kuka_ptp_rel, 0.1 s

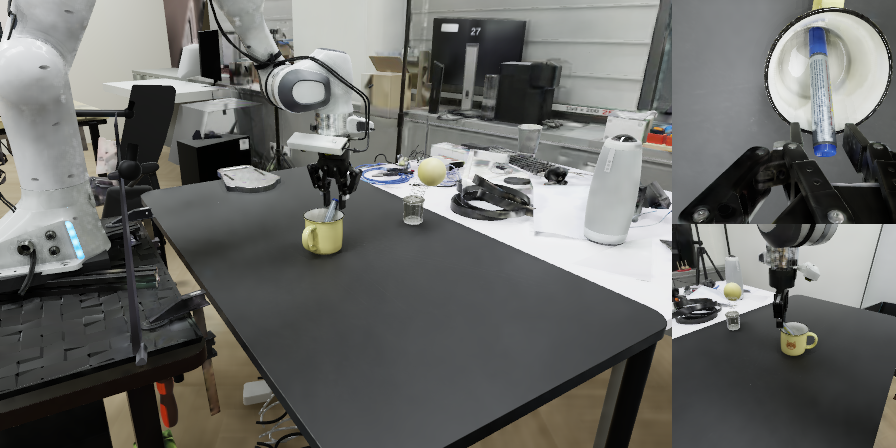R joints -1 28 -3 -124 4 152 -37, 564 -43 102, -1 -1 -100, -50 87 0, 38. Camera 20 -1013 492, 46 81 -37, 87 -49 -1

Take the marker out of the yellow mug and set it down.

PTP_REL {A1 0.08, A2 -0.01, A3 -0.05, A4 -0.02, A5 0.07, A6 0.00, A7 -0.03}
GRIP(38.4)
